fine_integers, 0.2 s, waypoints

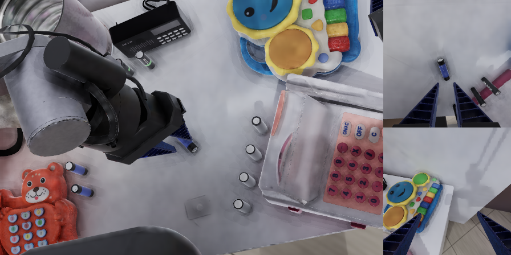R 436 -326 152, 78 20 -59, 25 -97 0, 103. L 331 30 43, 2 -21 -98, 32 -93 20, 29. Camera 93 -200 835, 30 24 -92, -16 -94 -30
43560,-32574,15167,-26799,-3365,-13639,10340,33134,2995,4329,28947,4825,-225,2892

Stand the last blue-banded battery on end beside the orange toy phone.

43560,-32574,15167,-26799,-3365,-13639,10340,33759,3092,4729,29876,6244,-1749,2952
